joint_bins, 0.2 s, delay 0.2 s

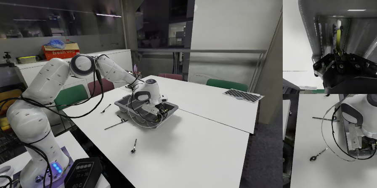R joints 7 47 -25 -96 42 149 -43, 705 -198 60, 27 -1 -96, 0 100 -1, 13. Camera 51 -684 650, 63 65 -42, 69 -72 -7

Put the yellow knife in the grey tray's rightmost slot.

128 128 128 128 128 128 128 0
